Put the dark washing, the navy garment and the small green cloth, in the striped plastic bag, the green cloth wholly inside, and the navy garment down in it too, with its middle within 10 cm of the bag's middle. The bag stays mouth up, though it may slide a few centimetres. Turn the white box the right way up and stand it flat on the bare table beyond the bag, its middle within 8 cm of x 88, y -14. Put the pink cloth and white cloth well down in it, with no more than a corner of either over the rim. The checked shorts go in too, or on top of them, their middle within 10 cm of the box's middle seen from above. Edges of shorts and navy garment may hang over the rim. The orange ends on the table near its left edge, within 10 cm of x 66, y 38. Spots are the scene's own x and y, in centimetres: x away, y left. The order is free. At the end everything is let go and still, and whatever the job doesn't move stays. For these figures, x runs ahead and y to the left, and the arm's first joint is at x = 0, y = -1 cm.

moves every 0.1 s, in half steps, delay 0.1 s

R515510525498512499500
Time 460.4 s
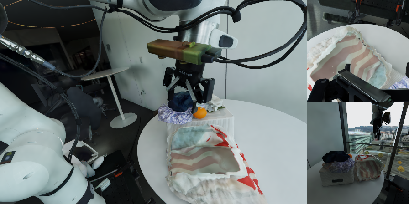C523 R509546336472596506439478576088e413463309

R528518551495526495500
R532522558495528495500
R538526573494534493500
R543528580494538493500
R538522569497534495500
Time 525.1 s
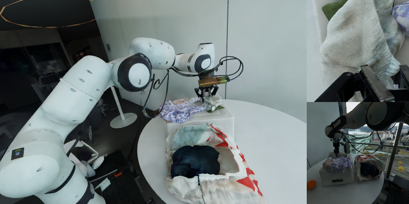C523 R567595438503599511401501514035e470514359

R505524511504496501467
R505520511504498501469
R504522509504498501470
R504522509502498501474
R504522509502498501474
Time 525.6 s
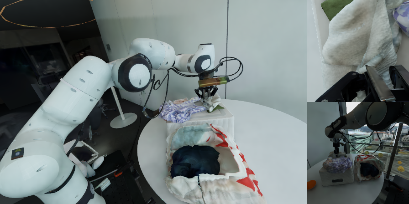C523 R567596438503599511401501514025e470515359

R504522509502498501475
R504522509
R504522509
R504522509
R504522509
R504522509
R504522509
R504522509
R504522509
R504522509
R504522509
R504522509
R504522509
R504492507
R504464507499498498490
R502432506
R499402502497498497490
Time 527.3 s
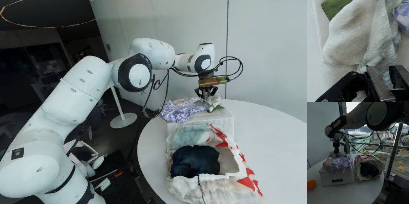C523 R567594439503599512401501514025e470514359

R492374492495498495490
R485358481492500494490
R476348471492500494490
R470346464490502494490
R465348460490502494490
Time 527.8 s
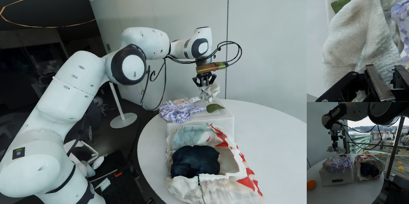C523 R566573438505599511401504512025e467507358

R462352456488502495490
R470396464491502496490
R480440472493504498490
R491478480493504498490
R496500485494504500490
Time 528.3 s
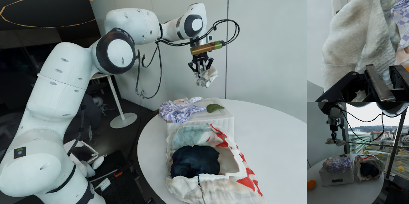C523 R561551434508599509401507512025e462498355

R496502486494502500490
R499498490
R498492492
R498492494
R497492497
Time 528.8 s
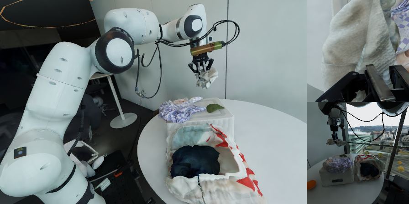C523 R561553433508599506401507513025e461498355

R499494498
hold
hold
hold
hold
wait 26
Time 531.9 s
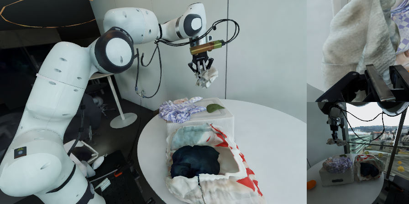C523 R561552433508600506401507513024e460496355

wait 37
R472500487
R445500471500498500490
R421500459499498502490
R428496461
R418496453498498501490
R410500449
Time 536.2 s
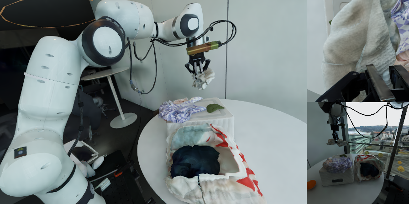C523 R554551430506600505401505512024e456490351

R402506443499496498490
R419506451
R416506447
R413506444499496496490
R406508440
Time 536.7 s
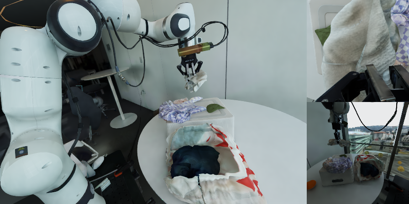C523 R541551423504600505401503510024e445478344

R425506449
R422504448498498494490
R419504444498498494490
R412506440498498494490
R431506450500498494490
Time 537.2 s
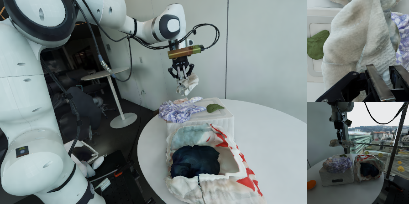C523 R526551416502600503400502507024e434470336

R429504448500498494490
R424504445500498494490
R415504442498498494490
R432504454500498494490
R430504452500498494490
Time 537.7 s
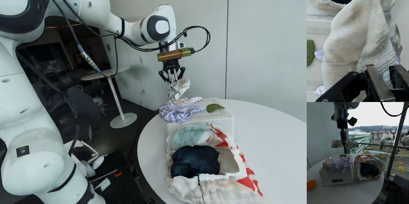C523 R514551409501600502400500505024e425466328

R427504449500498494490
R417506443500498494490
R437504454500500494490
R432502452502500493490
R429504450502500493490
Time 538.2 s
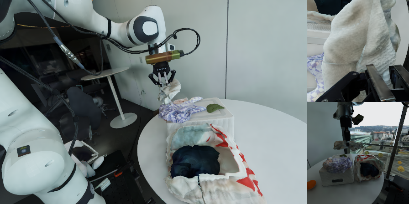C523 R501551403499600501400499503024e416464320

R418506445500500494490
R435504457502500493490
R430504454502502493490
R425502451502502493490
R416504445501502496490
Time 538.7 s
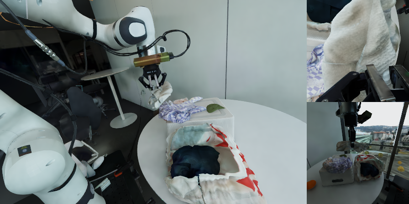C523 R490551396499600500400499500024e406463312

R431504456
R426510455
R421516452501502498490
R424520454
R426540455
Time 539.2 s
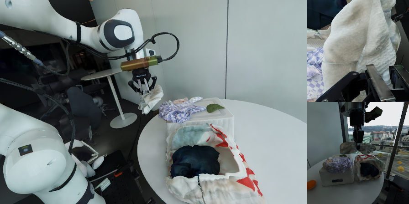C523 R478552389500600499400500498024e397465303

R432558460502504499490
R447554470
R464570482506506498490
R480580493507506496490
R485590498507506496490
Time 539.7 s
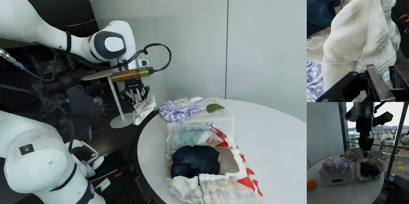C523 R468561383499600497400499497024e392467298

R488598501507506496490
R491602504507506496490
R495606505506506498490
R496578507506506498490
R496578507506506498490
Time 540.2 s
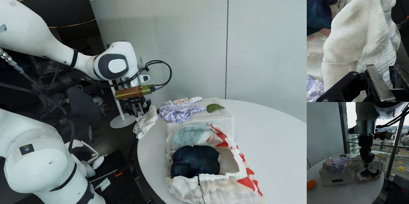C523 R467578382500600498400500497024e394466301

R498582509506506498490
R496594509506506498490
R496574507504506499490
R496578507504506499490
R496582509506506498490
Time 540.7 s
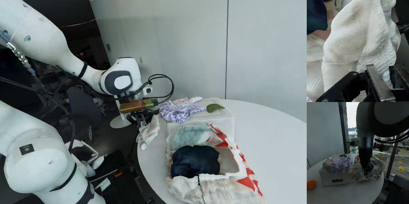C523 R467592382500600498400499497024e401464307

R498594509506506498490
R495576505504506499490
R495580505504506499490
R498582507503506497490
R497594505503506497490
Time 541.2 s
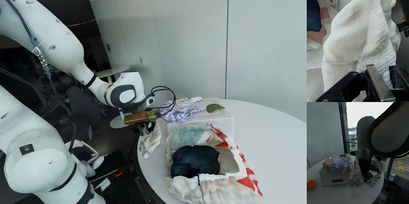C523 R467606382499600499400499497024e410463317

R497574503503506497490
R498574501
R501566502
R502562501
R502558499
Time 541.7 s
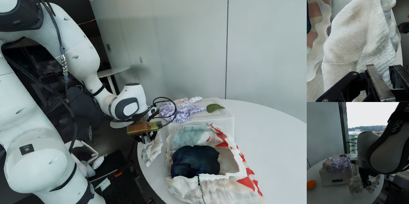C523 R466621383499600499400499498024e421465328

R504544501
R506536500
R509528502
R509524504
R509522504
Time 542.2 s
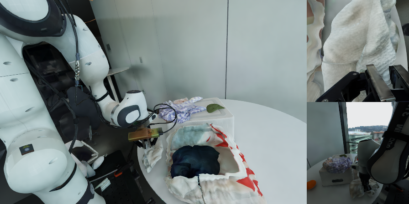C523 R466628383499600499400499498024e427468334

R511522501
R511522501
R511520501
R511514501501504498531
R511508501501504498531
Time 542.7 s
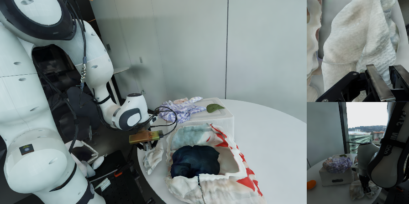C523 R466631383499600499400499498024e430469337

R511504501503504495531
R510502499503504495522
R508500498503504495512
R505500497
hold
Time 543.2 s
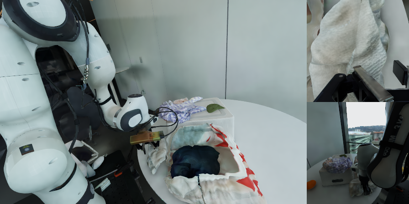C523 R467632383500600500400500499055e432470338

hold
R495498497
R495498497
R496498499
R496498499
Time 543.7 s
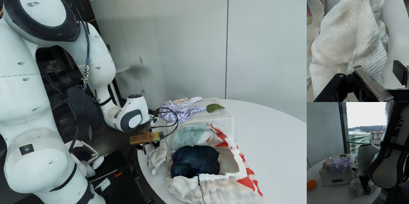C523 R467632383501600500400501499054e432470339

R498496501
hold
R500496500
R502496499
R500496500
R500496500
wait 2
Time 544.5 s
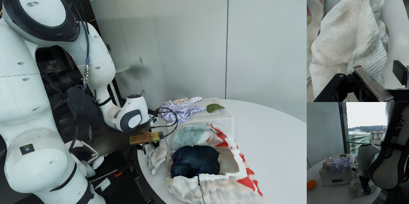C523 R467632383501600500400501499054e432470338

hold
hold
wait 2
R500452500
R500406500
R498362499
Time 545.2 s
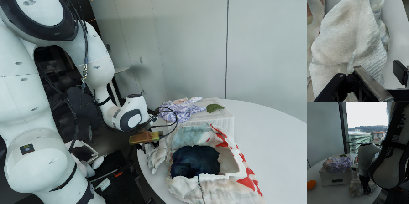C523 R467629383501600500400501500054e427469334

R498332499
R495322495
R492322492
R492330494
R494336500
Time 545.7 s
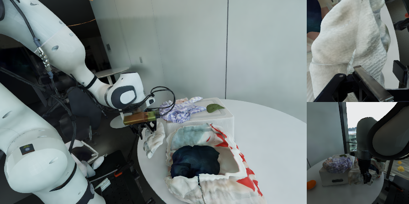C523 R468603383502600499400502501054e409463315

R513356511
R530374519503498505500
R555408527502508506505
R576436532502516508505
R575462532500518508500
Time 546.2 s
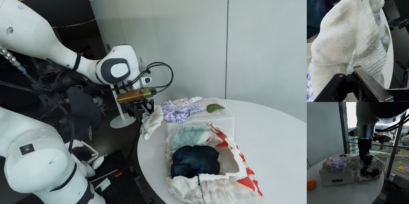C523 R472578383504600501400504503057e396465302

R584484536498522509500
R590500543498522509500
R599506547498524507500
R583510540498518507500
R587512541498518507507
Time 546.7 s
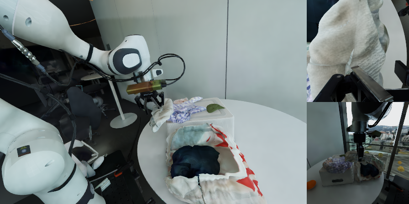C523 R485574387503600501401503516059e403464309

R594512542497518505507
R605510545497522505505
R589510539497516505500
R593514538497518505500
R597514539497518505500
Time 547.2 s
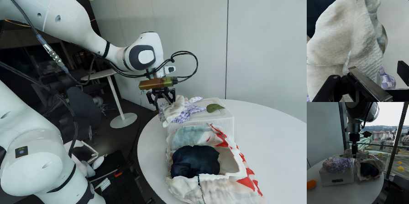C523 R499574392503600502404502527066e413463318

R606514541497522505500
R588514535495516505500
R590516537495518505507
R594518537495518505507
R606518541497520505506
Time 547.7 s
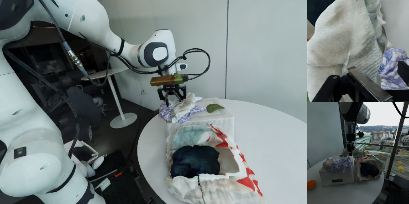C523 R514573397503600502408502540073e424466326

R589518533495516505500
R592522534495518505500
R594522537495518505500
R606522541497520505500
R589522533497516505500
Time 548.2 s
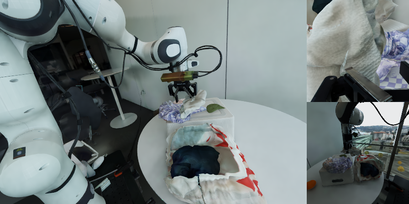C523 R528573402503600501414502551073e434470333

R592524534498518507507
R594526537498518507507
R604524541498522507506
R586526538500516506500
R589530541500518506500
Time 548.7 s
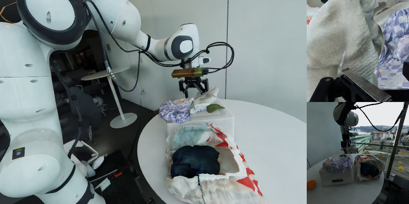C523 R541573405503600500420502560080e443475339

R592530542500518506500
R596530545500520508500
R585530540502516508500
R578532540502516508507
R569534536502514508507
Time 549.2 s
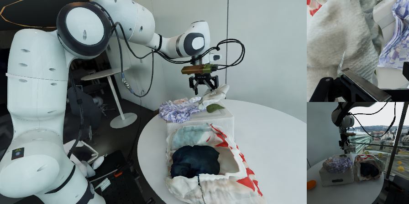C523 R555573409504600499427503568081e453484345

R561532536502512508506
R554532533502510508500
R545534530504508507500
R540534527504508507500
R533534523504506507500
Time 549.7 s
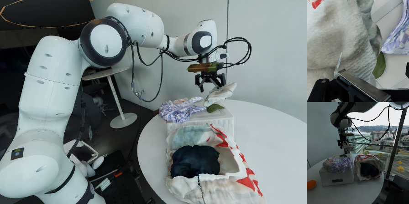C523 R564573412504600499432504573088e460492349

R530532521502506508500
R528532520502504508500
R526534522504504507500
R522536519504504507500
R515536517504502509500
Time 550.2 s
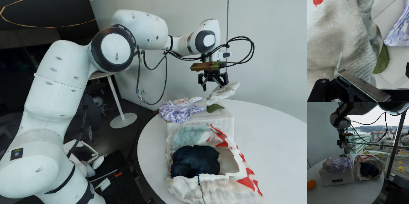C523 R568572414504600498434504575088e464497351

R510536514504502509500
R507534513504500507500
R505534511504500507500
R503534510502500508500
R504530509502500508500
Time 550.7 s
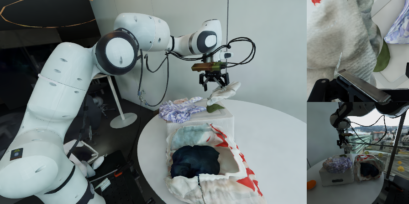C523 R569574415502600499435502576088e466500352

R506522507
R505510505
R503500503
R499494502
R496492501
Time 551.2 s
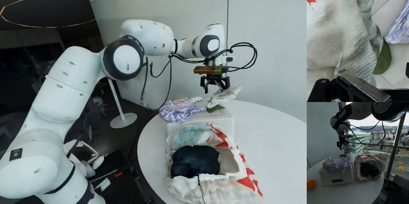C523 R570578415500600500436500577088e468504353

R496496499
R495498497
R495500497
R495500497
R495500497
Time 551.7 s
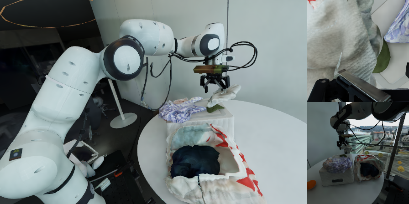C523 R570577416500600500435500576088e468504353

R495500497
R495500497
R495500497
R495500497
R495500497
R497498497
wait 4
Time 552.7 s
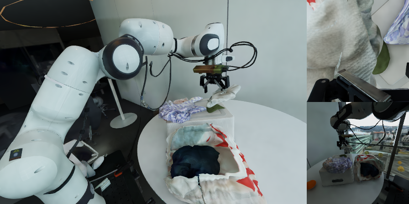C523 R570577415499600500435500576088e468503352

hold
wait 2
R514502474502504499500
R523504446504508501500
R532504425505512503500
R535502412507514502500
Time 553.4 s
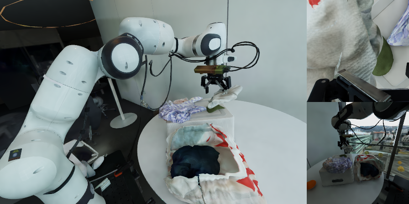C523 R572577410499600500437499578088e468502350

R537500410507516502500
R532500417507514502500
R531500420507514504500
R533502421507514504500
R532502424507514502500
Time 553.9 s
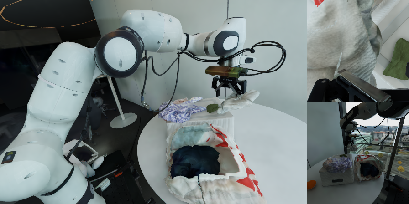C523 R578578393496600504445494583088e470500343

R533502419507516502500
R532502417507516504500
R531500422507514504500
R533502419507514504500
R532502417505514505500
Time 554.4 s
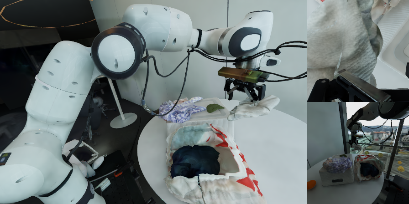C523 R584578376495599509454490588088e473500337

R531504422505514505500
R533504421506514507500
R538506422506514507500
R541506425506514507500
R544512424505514505500
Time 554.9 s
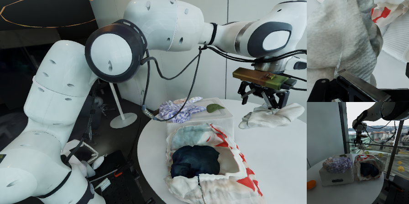C523 R588578361492599513462486591088e475500331

R548520423505514505500
R544520439505512505500
R542534439505514505500
R540544440505514505500
R533538458503512503500
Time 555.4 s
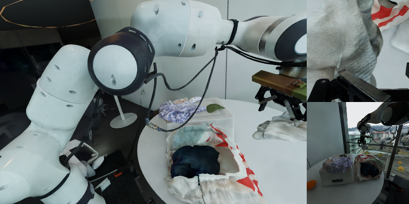C523 R593580346491598517471481594088e480506324

R529552461503508503500
R526562464
R523580469
R522594472
R522580482
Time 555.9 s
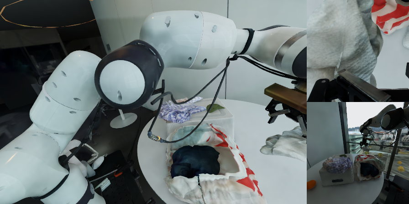C523 R595590338489597519476478595088e483511321

R517584487
R513588493
R509582494
R506590492
R504596493
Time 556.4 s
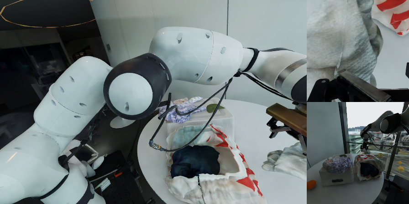C523 R596605335489597519476478595088e485516320

R504588493
R505590495
R507590496
R510566497
R512562499
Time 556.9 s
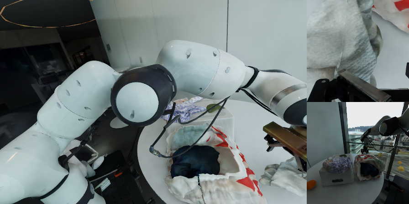C523 R594621333489598519476479595088e487520320

R513558501
R515546502
R515542502505500497500
R516540504511500495500
R517530504523502494500
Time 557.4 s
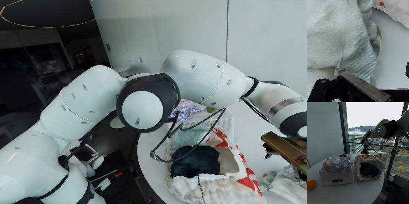C523 R594629333488597520476478595088e488524320

R518522499531504494500
R518516497536504495500
R517512495538506494500
R516510498540506494500
R513508501540506494500
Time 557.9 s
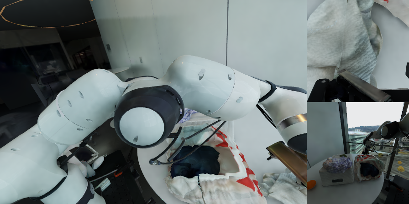C523 R595630333491592538478461589088e488526313

R511506501540506494500
R508506500538506496500
R506506498538508496500
R503506497539508498500
R503506495541508498500
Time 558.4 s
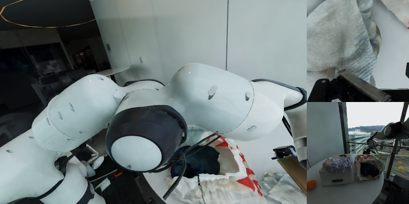C523 R597628333497581559480442579088e488528304

R502504493541508500500
R502504493541508500500
R504506491540510502500
R507512494529506501500
R507518496519504501500
